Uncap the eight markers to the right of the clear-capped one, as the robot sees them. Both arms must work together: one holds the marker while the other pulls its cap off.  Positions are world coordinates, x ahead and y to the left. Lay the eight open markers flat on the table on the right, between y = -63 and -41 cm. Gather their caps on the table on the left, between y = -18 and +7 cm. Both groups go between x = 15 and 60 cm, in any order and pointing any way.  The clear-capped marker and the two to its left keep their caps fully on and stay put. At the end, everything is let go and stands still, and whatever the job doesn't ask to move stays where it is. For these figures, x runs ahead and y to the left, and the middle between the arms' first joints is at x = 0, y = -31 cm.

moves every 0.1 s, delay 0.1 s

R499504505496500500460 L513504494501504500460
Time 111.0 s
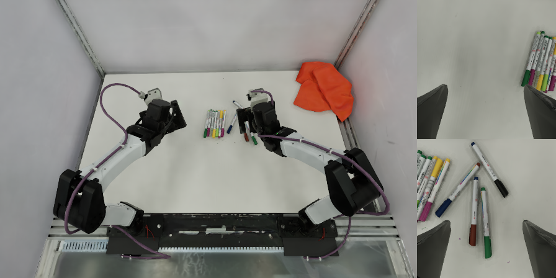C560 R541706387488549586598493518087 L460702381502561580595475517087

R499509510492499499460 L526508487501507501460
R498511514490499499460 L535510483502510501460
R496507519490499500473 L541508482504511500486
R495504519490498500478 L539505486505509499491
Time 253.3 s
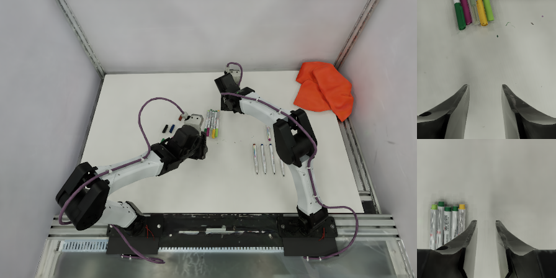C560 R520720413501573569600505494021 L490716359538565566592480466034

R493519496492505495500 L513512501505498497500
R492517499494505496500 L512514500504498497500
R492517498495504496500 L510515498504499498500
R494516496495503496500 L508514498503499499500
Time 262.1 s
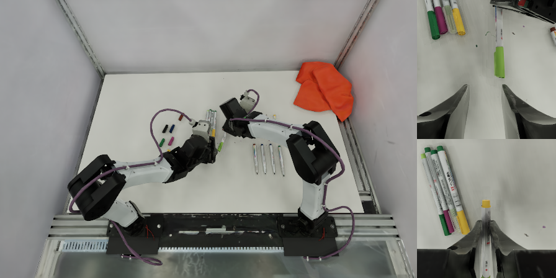C560 R518725387494577564586536464009 L499720359543555572590476465034

R487482513507502508491
R487482513507501508491
R488483511506501507491
R491486509505501505491
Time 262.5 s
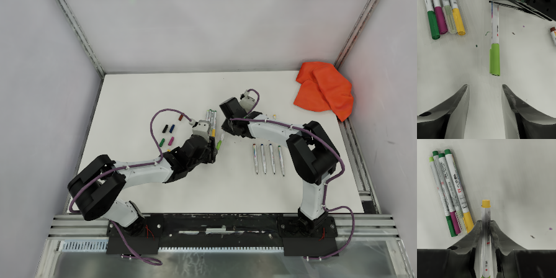C560 R517724388492575565585540464009 L499720359543555572590476465034

R493489507504500504491
R496492505503500502491
R498495504
R500497502
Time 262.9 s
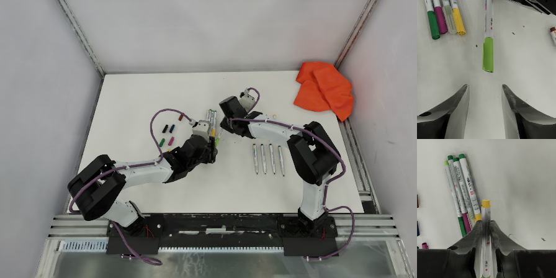C560 R515721390490572568583545466009 L499720359543555572590476465034

R500498501
hold
R500498501
hold
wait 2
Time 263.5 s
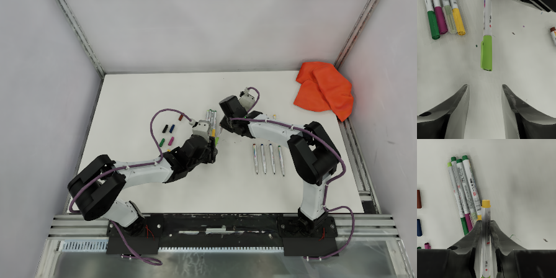C560 R514721390489572569582545466009 L499720359543555572590476465034

hold
R501501499
R501501500
R501502499
R501501499
R502502499
R502502499
R501502499
R501502500 L505500513
L511499527
L513499532
L514496533
L510495522
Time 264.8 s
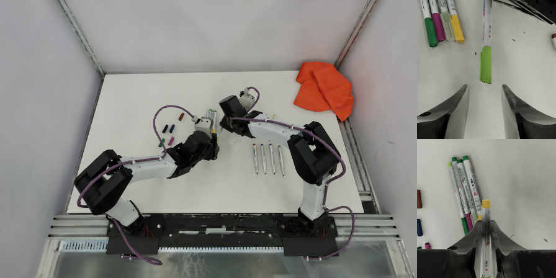C560 R514720391489572569582545466009 L501721364542556571591475466034

L507495514
L505496510502501500467
L504496510502501501467
L504496510502501501479
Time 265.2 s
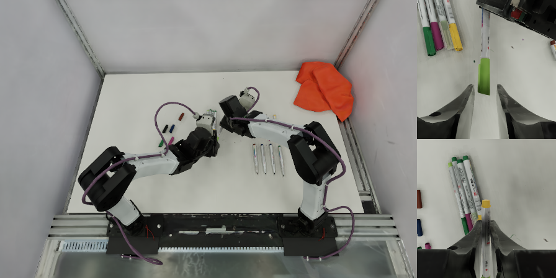C560 R514721391489572569582545466009 L502721365543556571590475465018

L504496510502501500488
L503496509502500500488
R498501498 L502496507502500499488
R502499503501502499491 L499496500501500500490
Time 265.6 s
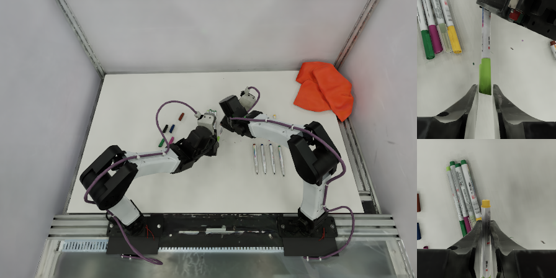C560 R516720391492571570583544465009 L503721366543556570590476464013

R506497508503505497491 L496495492499502500490
R512494515507510494491 L492496483497503500490
R519491522510515492491 L488496474495505501490
R524490527512518490491 L485498466493507502490
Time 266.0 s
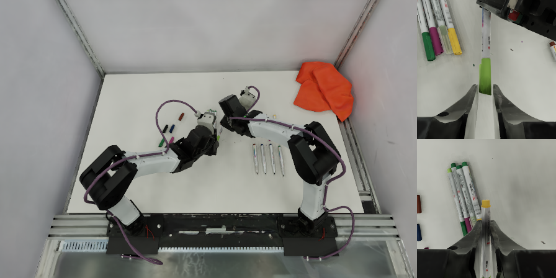C560 R515719392493570571583544465009 L503719367544556571590476463013

R531493530513521488491 L484504460491508503490
R547498536508515484491 L474508464493508506490
R563502543504509481491 L464510469495507508490
R560504538502507483491 L467512474495506508490
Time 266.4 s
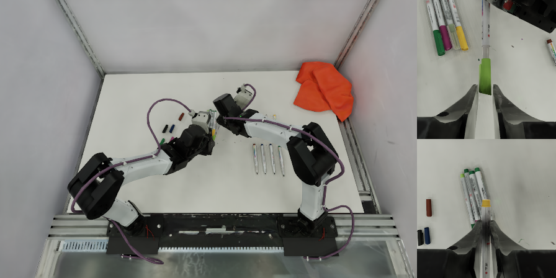C560 R516715395499566575583542464009 L498715363545556570589476462013

R550509523497497484491 L463513491498502509490
R538513509493489484491 L461517501499501510490
R527515503492487487491 L464520500499501509490
R532517502491485487491 L463519503500501509490
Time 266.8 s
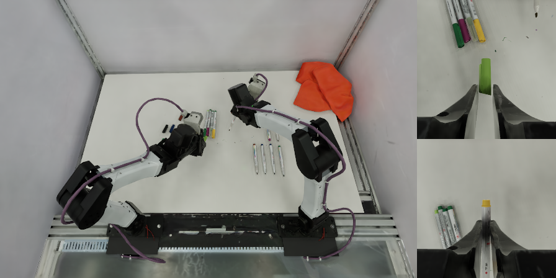C560 R531715403508565575588530464009 L488715365542557570590481461013

R536518502490484487491 L465515506502502508490
R529518499490485489491 L472512505502502506490
R531522497489484489491 L470513509503501506490
R531525495488483488491 L471515510504502507490
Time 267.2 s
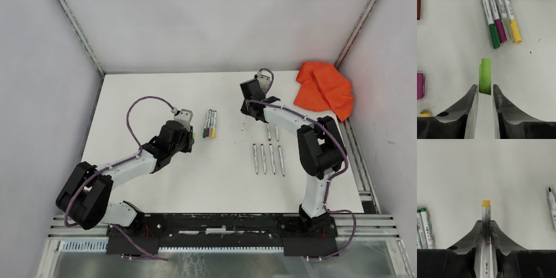C560 R541717405506570571595519474009 L477718370535558573593489464013

R527524495489485490491 L476517507503502506490
R524529494489486490491 L477524505502502506490
R519532493489487490491 L483528502501503506490
R516535493489487491491 L485528501501503505490
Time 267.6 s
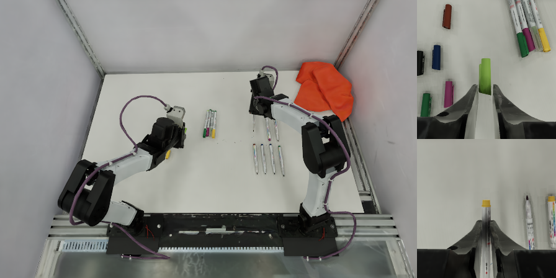C560 R548719406503574567599509485009 L469720376531556577594495465013

R515535493490488492491 L488525500501502504490
R513529494492492494491 L493518497500502502490
R511526496494495496491 L496517494
R509526495495498498491 L498517492
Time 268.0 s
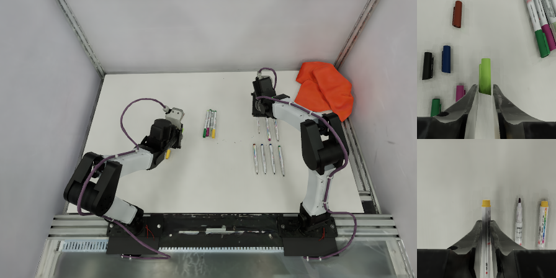C560 R551723405501577563600502495009 L466724380529555578594500465013

R508529495495499498491 L497521490
R510529496496500499491 L497522489497502501490
R510530496496500499491 L497522489497502501490
R510530495496500499491 L497520489497502500490
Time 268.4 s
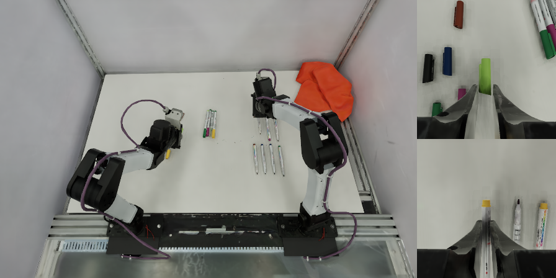C560 R552726405501578562600501497009 L465727381529555578594500465013

R509528496496501500491 L497519489497502500490
R508525496497501500491 L498517488497502500490
R507523496497501500491 L499514487497502500490
R507521495497501500491 L500513487497502500490
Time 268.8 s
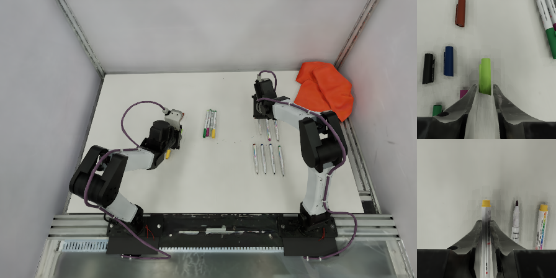C560 R553728406501578562600501497009 L464729381529554579594501465013

R506521495496501500491 L500513486497502500490
R506521494496501499491 L499513486496501500490
R507521494496501499491 L499514485496501500490
R506519494496501499491 L500512487496501500490
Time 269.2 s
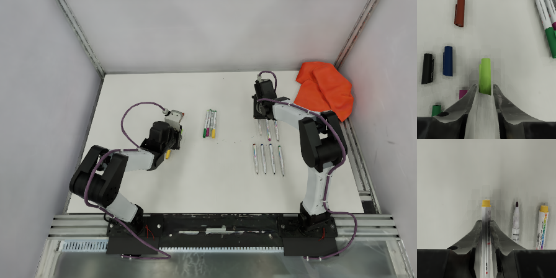C560 R553729405501579562600501497009 L464729380530554579593501464013

R504512496 L501507492
R501503500 L501501497
R499498501
R499498501
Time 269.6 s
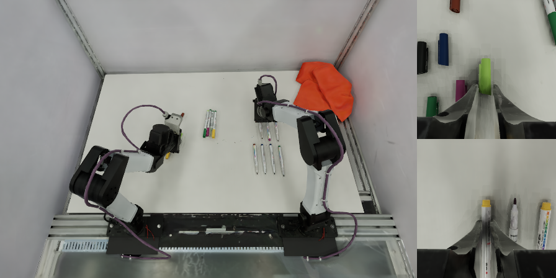C560 R554734404502581559600500496009 L463732378530556577593500463013

R499498500
hold
hold
hold
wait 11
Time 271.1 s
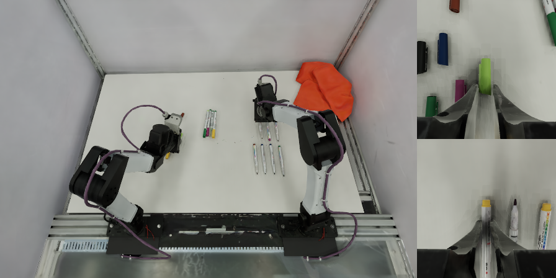C560 R554734404502580559600500496009 L464732378530556577593500464013

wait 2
R500499500500500500514 L500501500500500501514
R501499500500500500513 L500501500500500501510
R501499500500500500512 L500501500500500501509
hold
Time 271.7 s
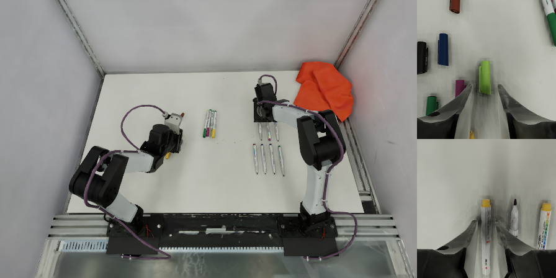C560 R554734404502580559600500496021 L464732378530556577593500464023

hold
hold
hold
R500475500 L500477500
R500452500 L500454500
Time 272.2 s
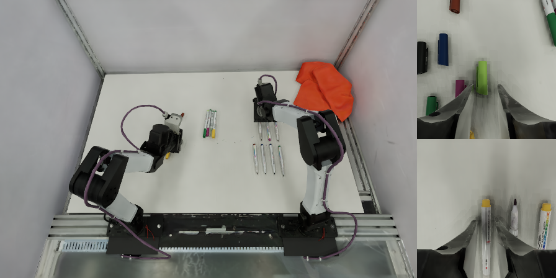C560 R554734404502581559600500496021 L463732378530557577593500464023

R485448504 L508449497500500498500
R469450513504501501500 L518454497501500495500
R464468513503502501500 L520479490496500495500
R458490506 L521500482492500496512
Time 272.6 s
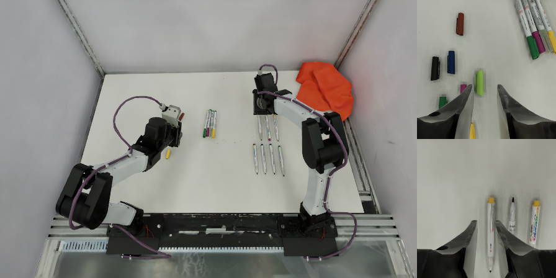C560 R551720406501579561600501497021 L466717377533552579593498462023

R459505506497504499500 L522500484493499495512
R464513508497506498500 L523492488497498494509
R463516510497507498500 L525489489499497493500
R461514511498507498500 L525490490499497492500
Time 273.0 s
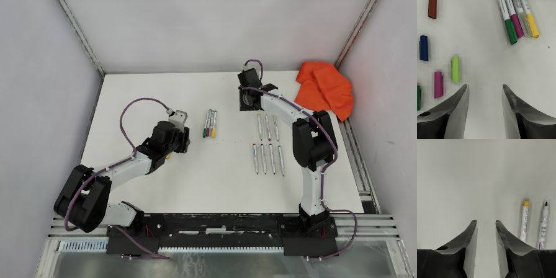C560 R537717408499580561600502499021 L473719370536558573592492461034

R462510512499507498500 L524491490499496492500
R461512512500507498500 L524493489499496492500
R464515510499507497500 L524494489499496492500
R467516509499507497500 L522495490499496493500
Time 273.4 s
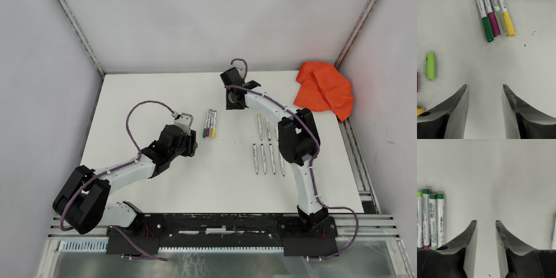C560 R523719411500580560600503497021 L480718365539557572591486461034

R478516506499506497500 L515496494500496494500
R484518504499506497500 L512498497500496495500
R489517504499506497500 L510499498500496495500
R487516507501505497500 L511500497500497495500
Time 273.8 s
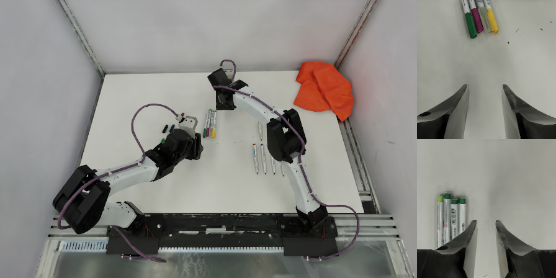C560 R515721413501581559600502495021 L485718362541557572591482462034

R487517506500505497500 L511502497500498496500
R489517503500504497500 L509503498500498497500
R491515504500504497500 L508504499500498498500
R493514504501504497500 L507505499
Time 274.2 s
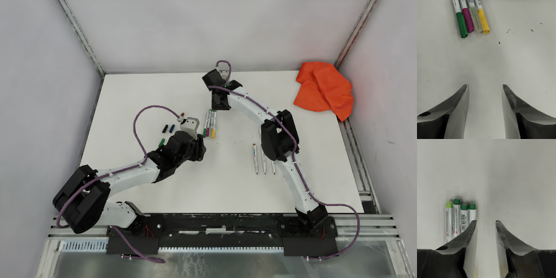C560 R511724414502581559600502494021 L488717361543555572590479463034

R493513505501504497500 L506506499500498498500
R492514505501504498500 L506506499
R493513503501503498500 L505505500
R496512502501503497500 L504505501
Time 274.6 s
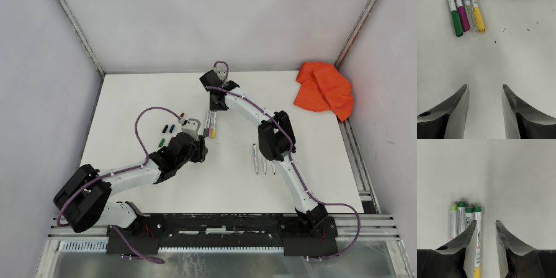C560 R509725414503581559600502493021 L490718360543555572590477463034

R498510502501503497500 L503504501
R499510503501503497500 L502504502
R499510503501503498500 L502504501
R499510503501503498500 L502504501
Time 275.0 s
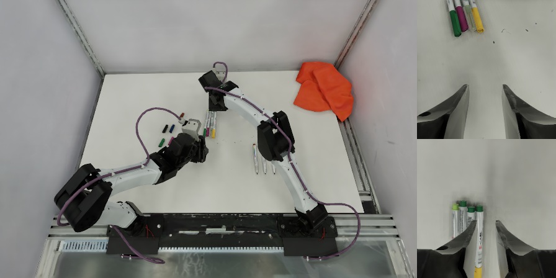C560 R508726414503581559600502493021 L490718360543554572590477463034

R499509502500503498500 L501504501
R499505502 L500502501
hold
R502498500
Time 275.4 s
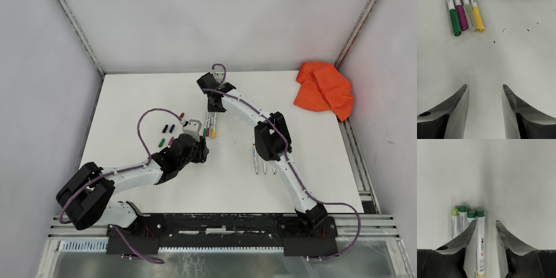C560 R507729415506580559600500490021 L491719360543554572590477464034

R502497500
R501497500
R501497500
R500497500
R500497500
R500497500
R500497501
R500497501
R500497501
R500497501
R500497501
R500497501
R500497501
R500497501
R500497501
R499498500
R497503498
R496508496
R497509496
R497512493
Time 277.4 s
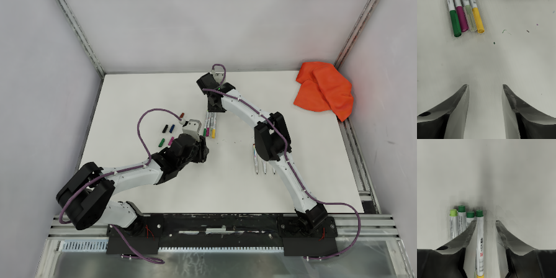C560 R508729415507581559599499490021 L491719360543554573590476464034

R497511491
R497507491
R498505490
R500507489
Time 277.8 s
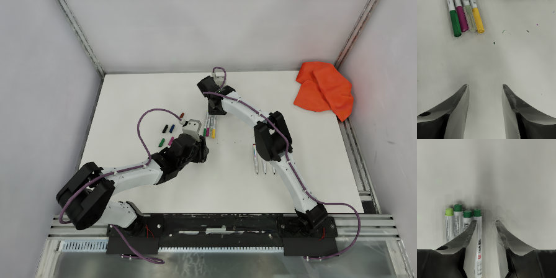C560 R508732414507581559599499490021 L491719360543554573590476464034

R501508489
R501509489
R501511489
R501511490
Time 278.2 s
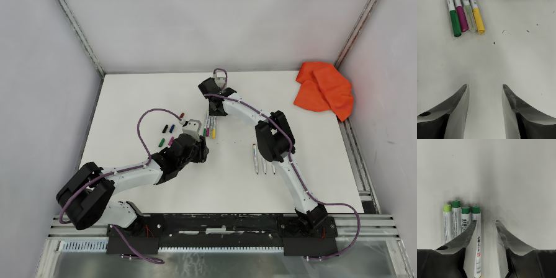C560 R509732412506580560599501490021 L491719360543554573590476464034

R500510490
R500510490
R500510490
R500510491
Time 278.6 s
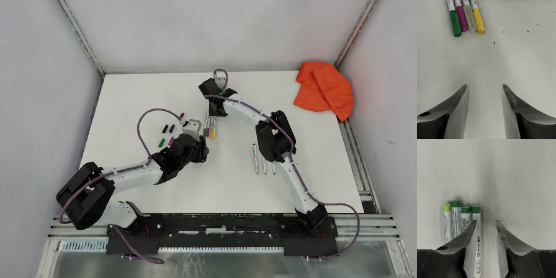C560 R509732412505579561599501490021 L491719360543554573590476464034

R501510491
R501510491
R501510491498499498500
R501510493497499498500
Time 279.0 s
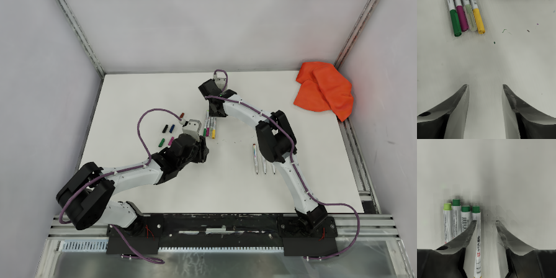C560 R509732412506579561599501489021 L491719360542554572590477465034

R501510494497499498500
R501510494497499498500
R501510495497499498500
R502509495497499498500
R502509495497499499500
R501509495497499499500
R501509495497499499500
R501496498497499499500
R500483500497499499500
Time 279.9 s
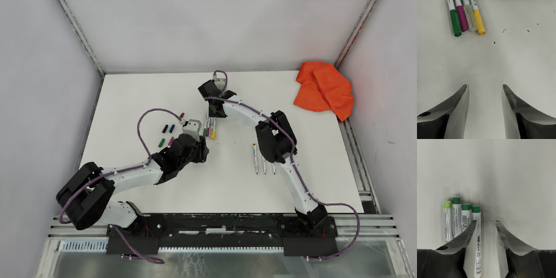C560 R508732411506578562599501489021 L491719360542554572590477465034

R499475500
R498468504
R496470510503500502500
R496476513505500503500
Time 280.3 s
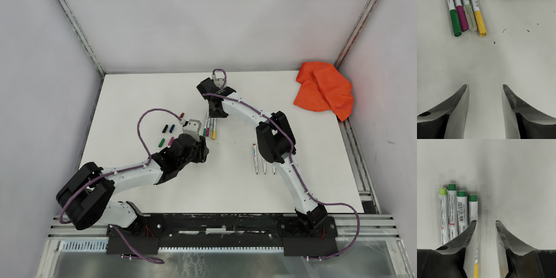C560 R509729408508583556600496491021 L491719360543554572590477464034

R495482514506500504500
R494484515506501504500
R494484516507501505500
R494484516507501505500
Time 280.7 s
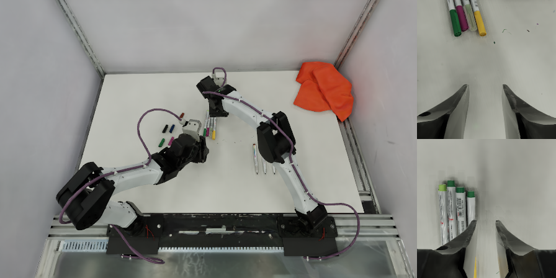C560 R510727407509583555599495491021 L491719360543554572590476464034

R493484516507500505500
R494485516506500504500
R496487513505500504500
R499494509503501502500
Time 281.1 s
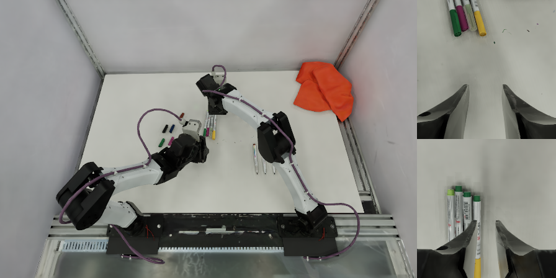C560 R508725409507582557600498491021 L491719360543554572590476464034

R501503502
R503505499
R503505499
R503504499
R503504499
R503504499
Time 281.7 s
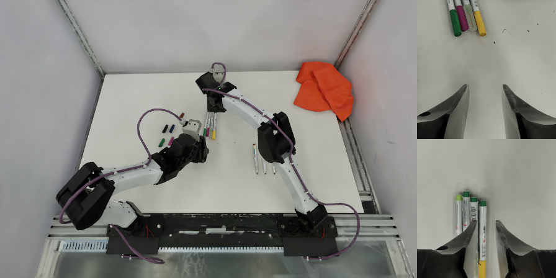C560 R507723411505580560600501491021 L491719360543554572590476464034

R502503499
R502501499
R501501498
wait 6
R500507500
R499514502
R499521504
R497526505500501500500
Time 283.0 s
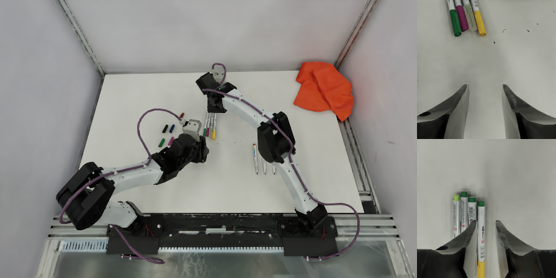C560 R507724411506580559600500491021 L491719360543554572590476464034

R497523504
R498518501
R498512498
R498507498503501501500
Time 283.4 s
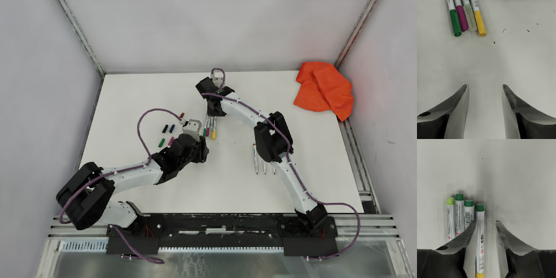C560 R507731411507581558600498491021 L491719360543554572590476464034

R500503497503501501500
R504505495
R506504493
R504498495
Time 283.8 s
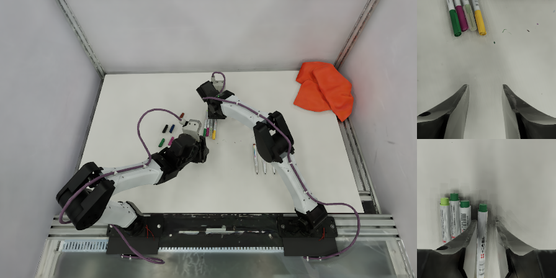C560 R508734410506581558600499491021 L491719360543554572590476464034

R505499494
R505499494
R505499494
R505499494
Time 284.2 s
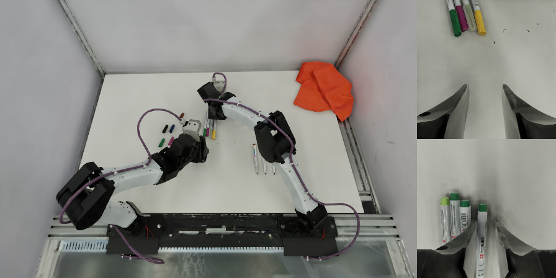C560 R508734410505580560600501491021 L491719360543554572590476464034

R505499494
R505499494
R505499494
R504499495
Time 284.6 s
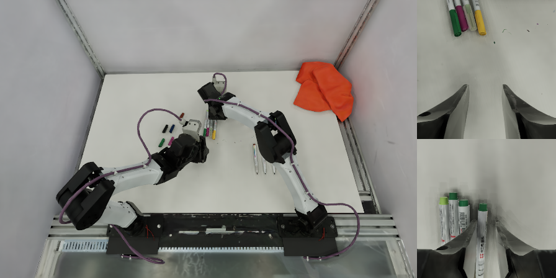C560 R508734410506579561600500490021 L491719360543554572590476464034

R502499496
R501499497
R501499497
R500499497
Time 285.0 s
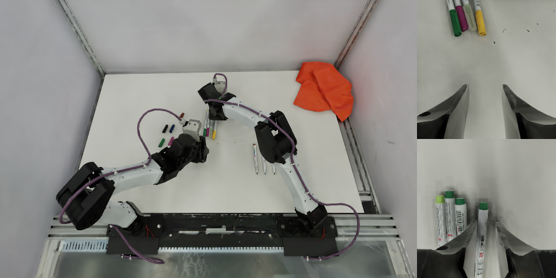C560 R509734409507580560599500489021 L491719360543554572590476464034

R500499498
hold
hold
hold
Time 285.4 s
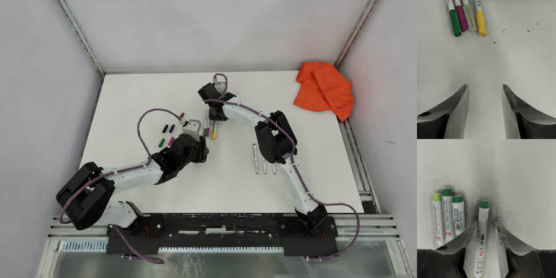C560 R509734408508580560599499489021 L491719360543554572590476464034

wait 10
R498499501500500501478
R498500501500500501478
R499499501500500501487
R500499502500501501491
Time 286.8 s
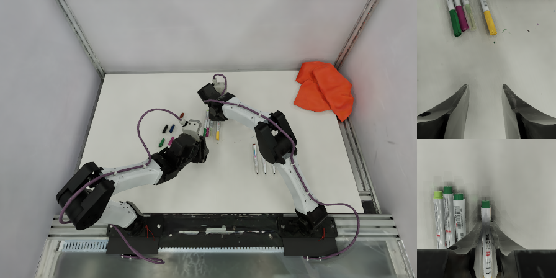C560 R509734408507580559599499489010 L491719360543554572590476464034

R500499502500501501491
R500499503500501501491
R500484502
R500469502
R499457503
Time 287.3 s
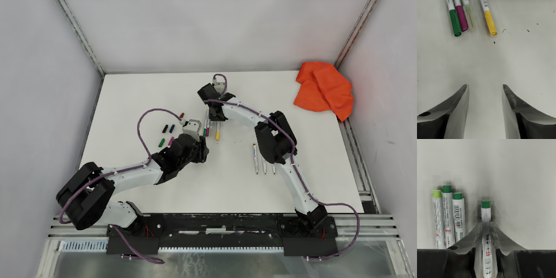C560 R510734407508581558599497489009 L491719360543554572590476464034

R496448507503500503491
R496446507504500504491
R500454497504503507491 L503500500
R502459489504505511491 L506500499
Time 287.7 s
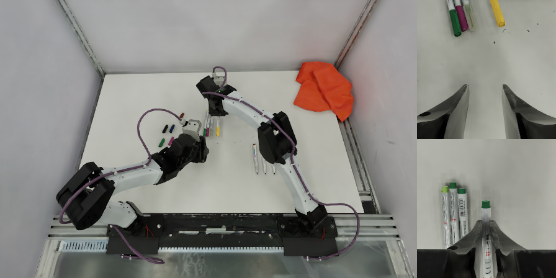C560 R510725407509581557599496490009 L491719360543554572590476464034

R503467483506509517491 L509501499
R501475482508511521491 L512500498
R497485487510513525491 L513499499
R492490492511514526491 L514495502
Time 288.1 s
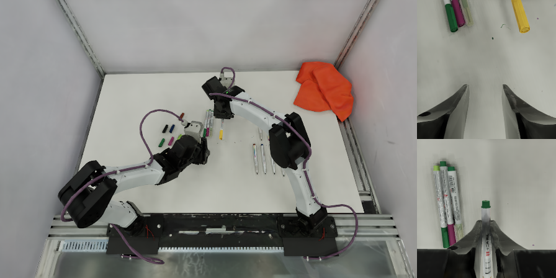C560 R514719398506582557599504483009 L492721358543556571590477464034

R488490502511510522491 L512492504502498498500
R487489505511510522491 L512490506502498497500
R486488506511509521491 L513488506503498497500
R489489502510509520491 L513489506503498497500
